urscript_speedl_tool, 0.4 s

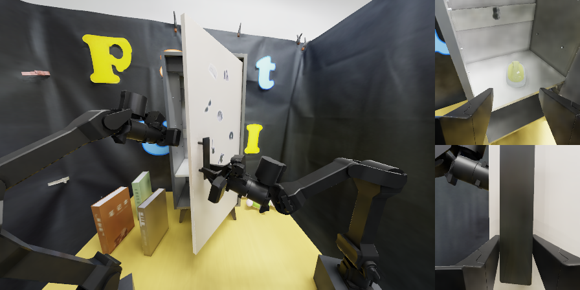R -34 167 392, -88 -26 41, 43 -2 90, 29. L -197 95 525, 34 34 88, 93 0 -36, 45. Camera 656, 0 22 98, 100 0 0

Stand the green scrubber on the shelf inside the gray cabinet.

speedl(in_tool([-0.016, 0.005, 0.056, -0.06, -0.01, -0.02]), a=5) # right
rq_move(184) # right
speedl(in_tool([-0.039, -0.027, -0.034, 0.09, 0.04, -0.03]), a=5) # left
rq_move(120) # left
